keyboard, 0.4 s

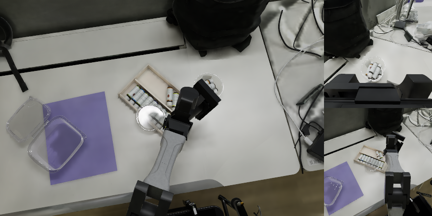R 144 974 306, 60 54 59, 65 9 -75, 47. Camera 1089, 0 96 28, 100 0 0

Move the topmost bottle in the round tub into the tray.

> a11 f15 s5 k2 q4 l2 x1
